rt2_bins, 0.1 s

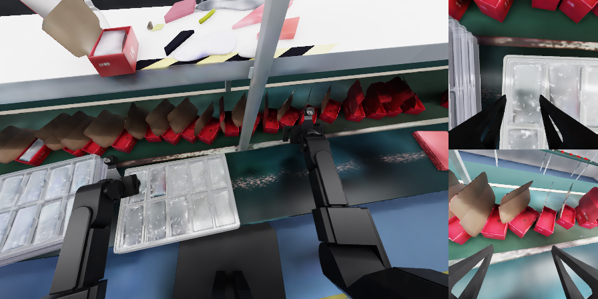R 612 -287 136, 85 -13 -51, -5 -98 18, 99. L 381 376 91, 42 11 -90, 23 -97 -2, 57. Base. Camera 218 25 639, 50 0 -87, 0 -100 0

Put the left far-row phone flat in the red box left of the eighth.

0 128 128 128 128 128 128 2 129 128 128 128 127 128 106 128 128 128
